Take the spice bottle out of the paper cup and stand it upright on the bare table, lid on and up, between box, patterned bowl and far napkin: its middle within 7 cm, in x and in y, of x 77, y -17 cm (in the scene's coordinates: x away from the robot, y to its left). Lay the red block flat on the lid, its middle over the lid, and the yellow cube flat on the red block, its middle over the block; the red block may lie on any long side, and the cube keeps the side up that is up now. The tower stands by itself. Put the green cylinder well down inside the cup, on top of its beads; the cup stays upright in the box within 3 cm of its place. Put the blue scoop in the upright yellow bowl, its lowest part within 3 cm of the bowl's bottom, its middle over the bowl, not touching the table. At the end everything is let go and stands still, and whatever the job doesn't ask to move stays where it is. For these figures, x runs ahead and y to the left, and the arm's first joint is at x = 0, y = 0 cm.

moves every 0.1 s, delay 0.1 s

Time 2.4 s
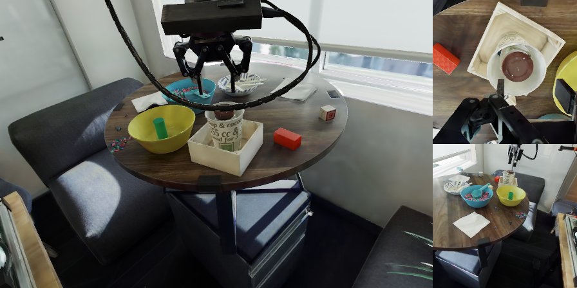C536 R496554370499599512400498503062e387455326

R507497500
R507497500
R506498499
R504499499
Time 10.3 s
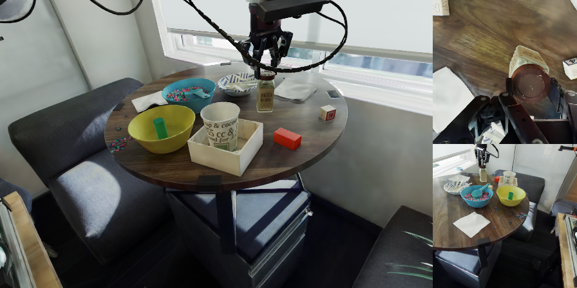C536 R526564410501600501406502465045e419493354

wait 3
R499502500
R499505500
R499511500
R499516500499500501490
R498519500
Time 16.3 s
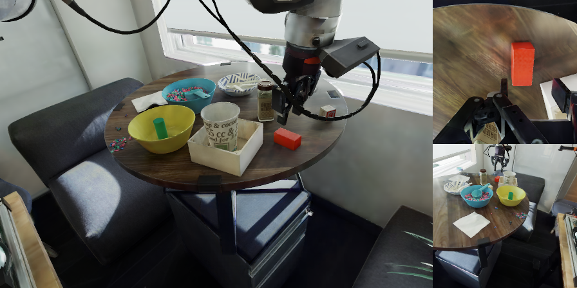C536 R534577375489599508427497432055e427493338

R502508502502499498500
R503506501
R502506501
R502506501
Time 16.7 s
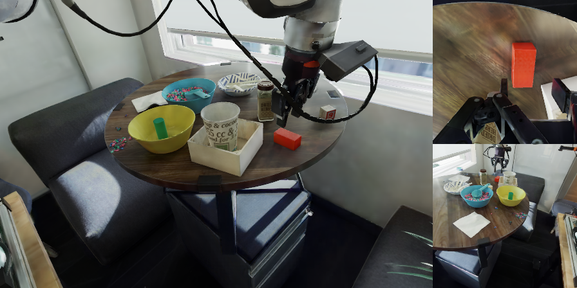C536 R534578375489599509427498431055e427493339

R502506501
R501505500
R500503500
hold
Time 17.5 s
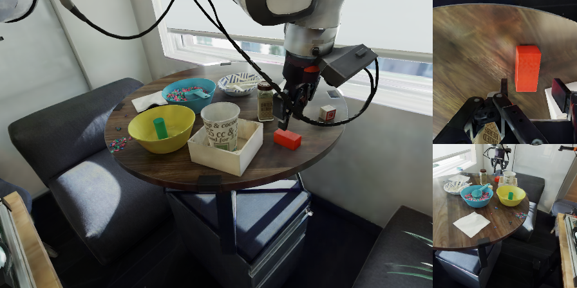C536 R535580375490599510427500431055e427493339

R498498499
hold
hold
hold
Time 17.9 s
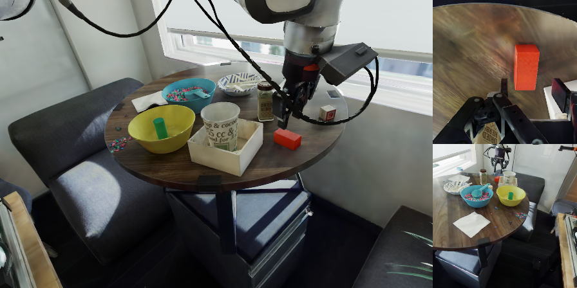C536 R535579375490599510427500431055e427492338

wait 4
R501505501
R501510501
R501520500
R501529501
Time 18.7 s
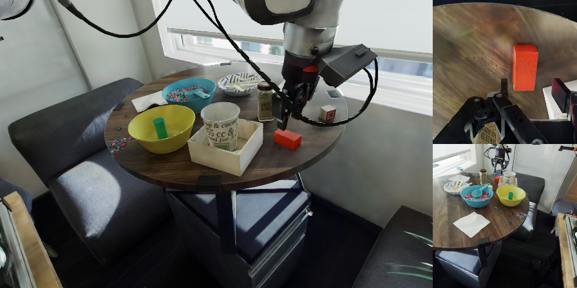C536 R534580375490599510427500431055e427492338

R501533501
R502532502
R503525502
R504517503
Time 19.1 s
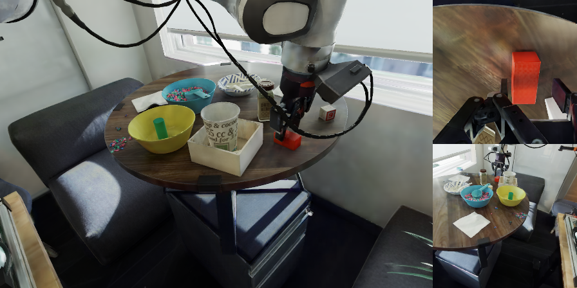C536 R533588374490599510427499431055e427493339

R504510503
R504507503
R504505503
R504505503
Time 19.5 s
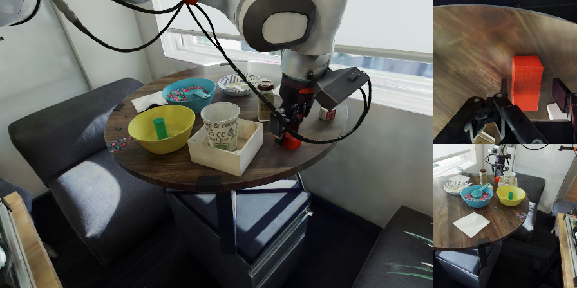C536 R533590374490599510427499431055e428494339

R504505503500501499460
R504505503500501499460
R504505502500501500460
R503504502500500500460
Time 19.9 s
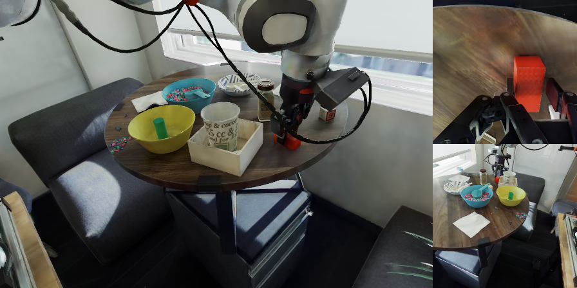C536 R534591375490599510427500431037e428494339

R503502501500500500468
R503502501500500500471
R503502501500500500471
R503502501500500500471
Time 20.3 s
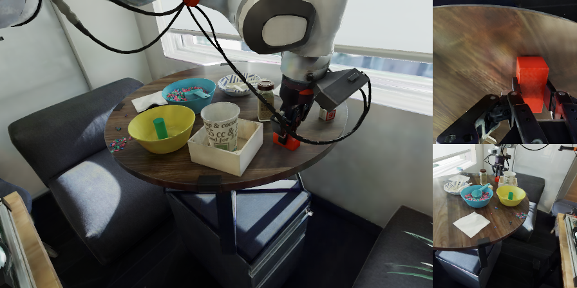C536 R534591375490599510427500431029e428495339

R502502500
R501502499
R500502499
R499502499
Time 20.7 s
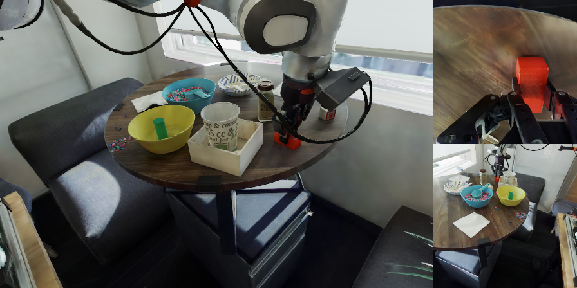C536 R535591376491599510427500431029e428495339

R499502498
R499502498
R498496498
R498490498
R498474499499509501490
R498459499498517501490
R496441502498529501490
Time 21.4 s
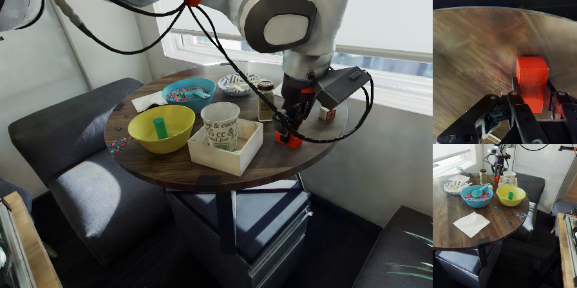C536 R535590376491599511425501434029e428495339

R493429504497538501490
R489427510497544501490
R486431514497547501490
R483442519497548501490
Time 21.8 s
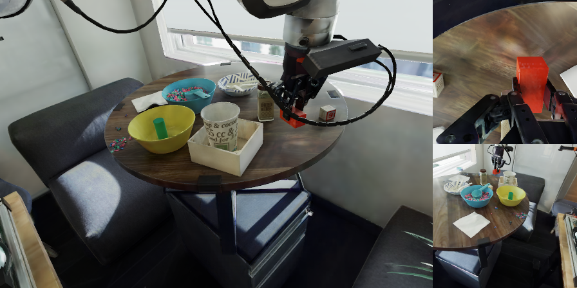C536 R537574379496599512406501465029e425491340

R482452521497549501490
R480463524497549502490
R480470526498549502490
R480475527499549501490
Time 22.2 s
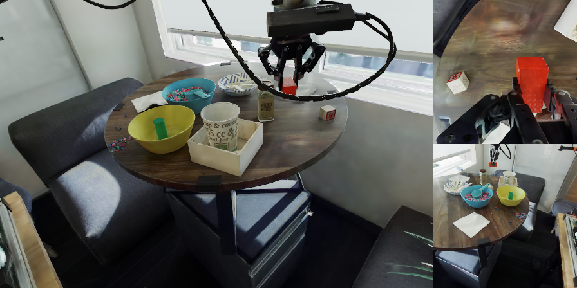C536 R535562388502599510401501512029e420486344

R481478529500549501490
R483481527501547500490
R485482526502545499490
R488485521502540498490
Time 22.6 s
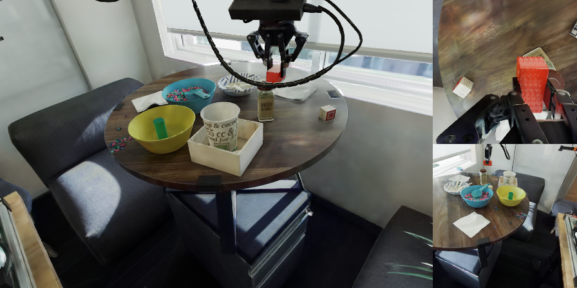C536 R531558400505599508417500556029e416485349

R489487517502537498490
R490491511502532499490
R491494507502528499490
R493497503501523499490
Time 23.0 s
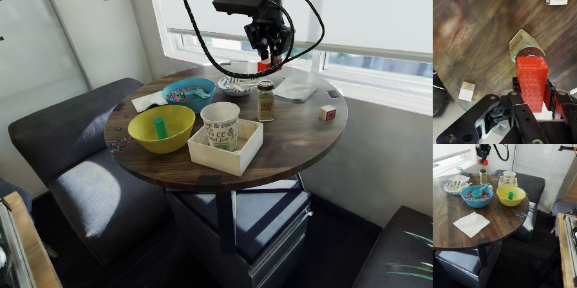C536 R529556408510599508441499581029e413485353

R494499500501520499490
R495500496500515499490
R496501494500511499490
R496499492500507499490
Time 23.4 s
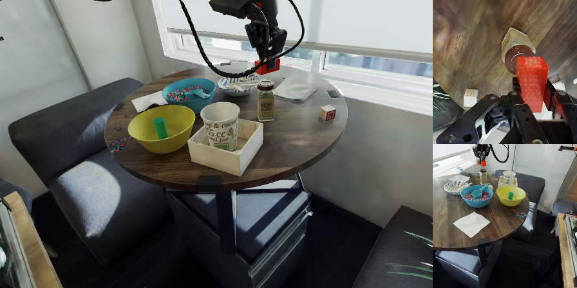C536 R528557411511599507456499590029e412485355

R497497492500505499490
R496495492500504500490
R496494492500503500490
R496494492
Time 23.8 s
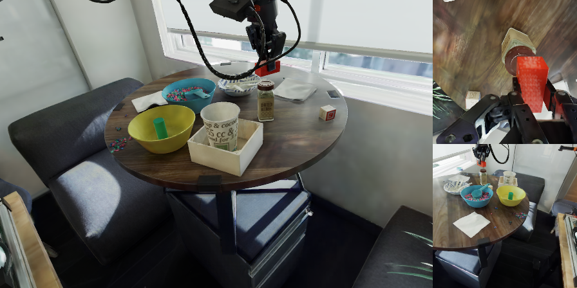C536 R528558411512599507459499591029e411485355

R496494492
R495495494
R494495496
R495496498
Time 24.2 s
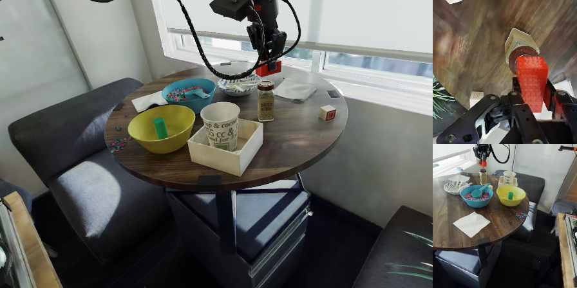C536 R528558409512599506460499592029e411484355

R496497499
R498499499
hold
hold
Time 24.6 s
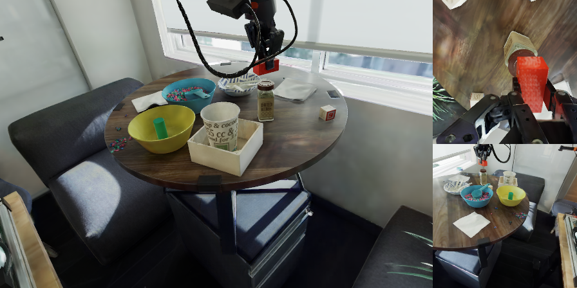C536 R527557409512599507461498592029e410482355

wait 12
R502502501
R501505501
R501511501
R501516500
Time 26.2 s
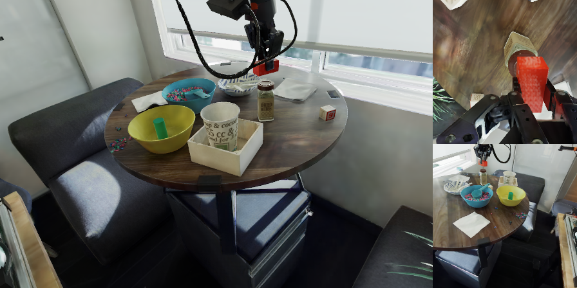C536 R527557409512599507461498592029e409482355

R500519500499500499490
R499521499
R498517499
R497512499
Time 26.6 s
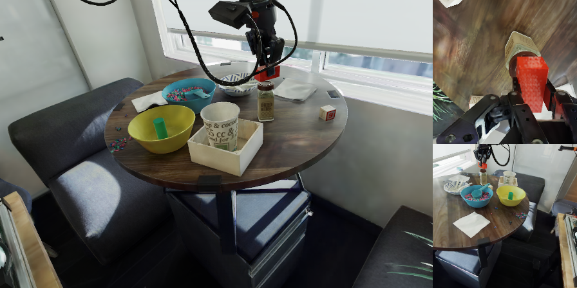C536 R528562409513599506461499592029e410484356

R497507498
R497504498
R497503498
R496503498
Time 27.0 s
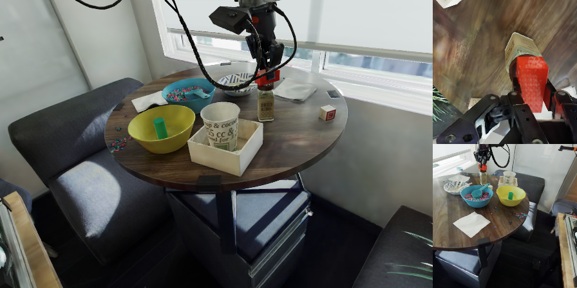C536 R528564409513599506461500592029e410484356

R496503498
R496502499
R497500499
R497500499
R497500499500500501526
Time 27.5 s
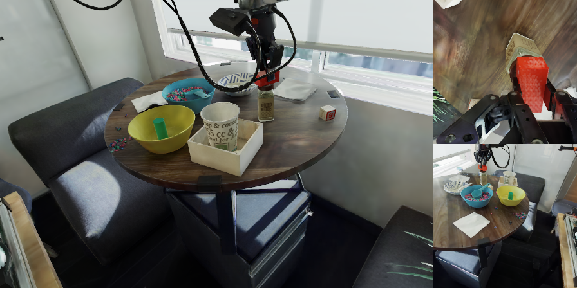C536 R528564409513599506461500592029e410484356

R497499499499500501526
R497499499499499501526
R498499499500500501519
R499498499500500501509
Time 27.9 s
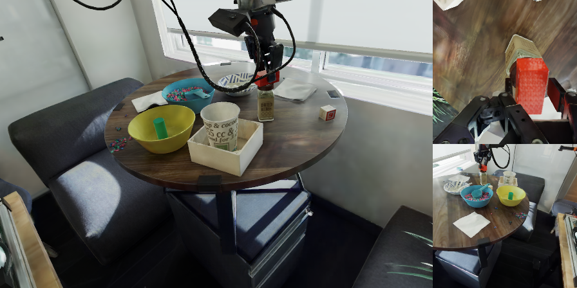C536 R527565409513599505461500592050e410484356

R499498499
R499498499
hold
hold
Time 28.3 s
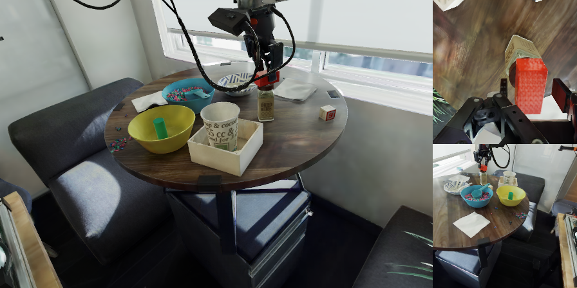C536 R527564409513599506461500592055e410483356

hold
hold
hold
hold
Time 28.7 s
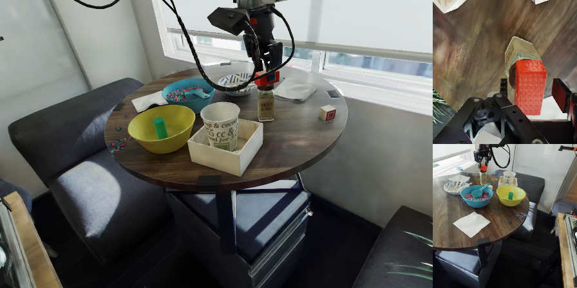C536 R526564409512599505461500592055e409483356

hold
R502495500
R502489500
R497476499500502500500
R492463498500503500500
R470464493499508502500
R449468488499512503500
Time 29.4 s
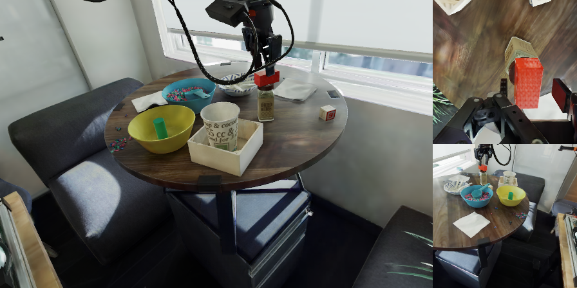C536 R525558408512599506462499592055e408480354

R429485484499514504500
R415500480499515504500
R409512477500515504500
R409518475501515503500
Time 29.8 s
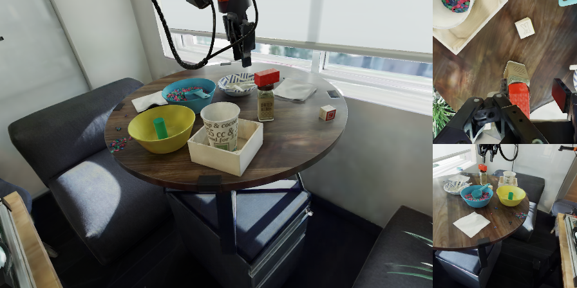C536 R509552405508600502473500596055e397469349

R411521475502514503500
R413520475502514502500
R420518477502513502500
R426515479503513501500
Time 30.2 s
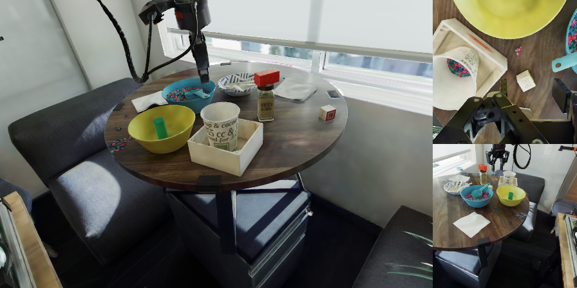C536 R484558398503600499485502599055e384458338

R436512482503512500500
R444511485503511500500
R453510489503510500500
R460511492503509499500
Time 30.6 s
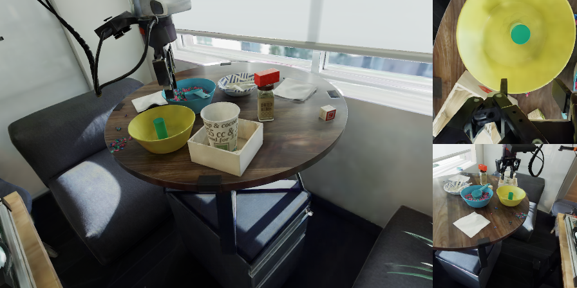C536 R464563392500600497494503600055e377452325

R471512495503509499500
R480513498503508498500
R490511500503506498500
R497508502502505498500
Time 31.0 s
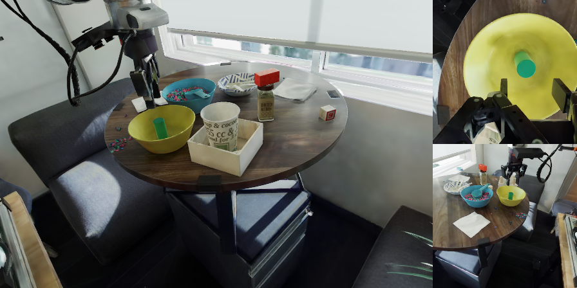C536 R454566389498600498500502600055e374451318

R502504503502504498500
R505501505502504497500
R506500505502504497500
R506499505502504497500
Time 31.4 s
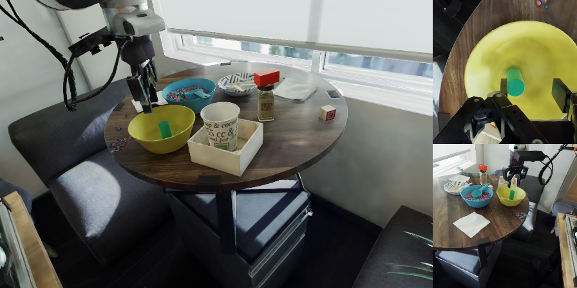C536 R452568389498600498501502600055e374451317

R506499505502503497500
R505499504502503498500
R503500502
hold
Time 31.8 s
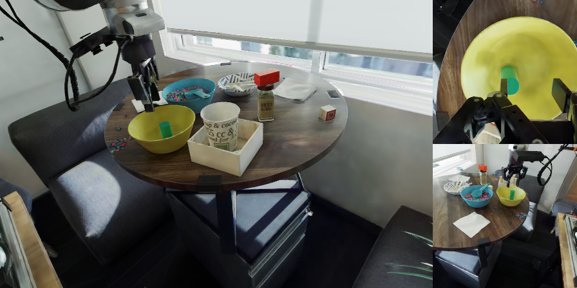C536 R454568390500600500503500600055e374451317

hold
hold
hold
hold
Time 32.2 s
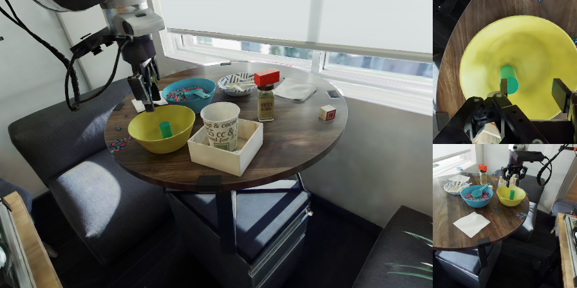C536 R454568390500600500504500600055e374451317

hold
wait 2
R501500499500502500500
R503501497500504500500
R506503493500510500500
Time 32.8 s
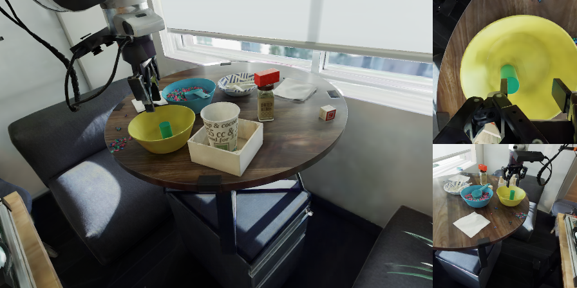C536 R454568390500600500505500600055e374451317

R509505490500515500500
R510506488500518500500
R511506488500519500500
R511506489499516500500
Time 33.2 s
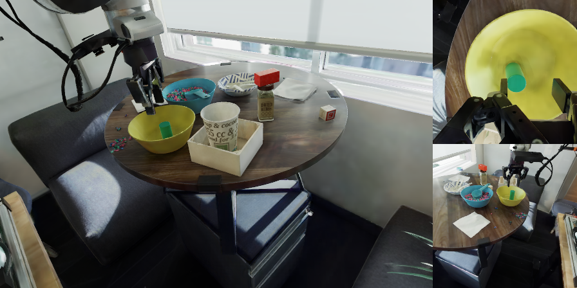C536 R456569387500600500518500598055e374451316

R510505491499514500500
R508505494499511500500
R507505495499508500500
R506505497499505500500
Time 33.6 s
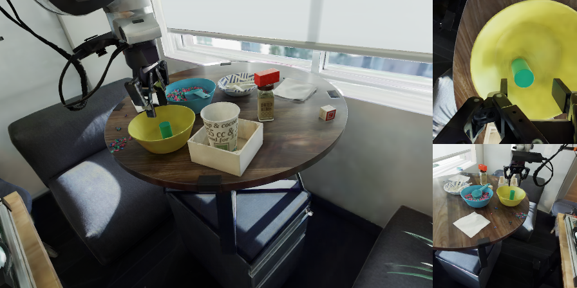C536 R457569385500600500531500595055e374451316

R506505498499503500500
R506504498
R506504498
R506504498
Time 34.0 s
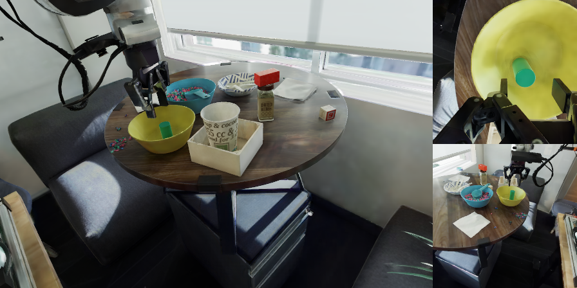C536 R457570384500600500533500595055e374451316

R505504499
R503502501
R501501503
R500499504
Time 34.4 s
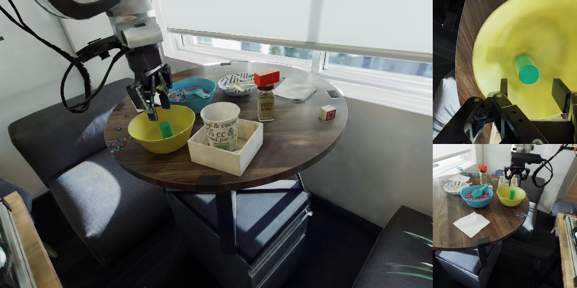C536 R459571383500600499534501594055e375451317

R500498504
R501498503
R501498501
hold
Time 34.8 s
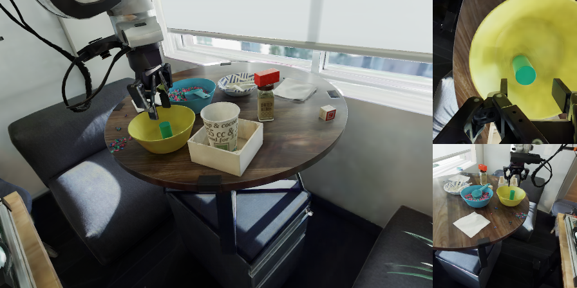C536 R459571384500600500534500594055e375451318

hold
hold
R498500499
R498500499
R498500499
R498500499
R498500499
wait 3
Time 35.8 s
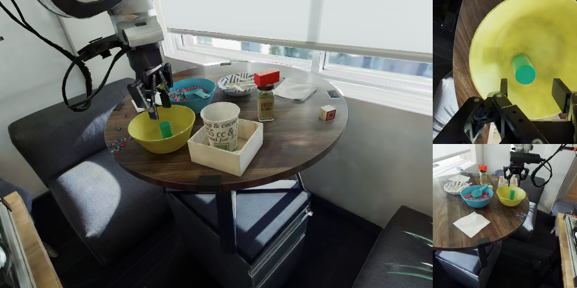C536 R459571384500600499534501594055e375451318

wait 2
R500504500
R500508500
R499516500
R499524500
R500527501
R501528501
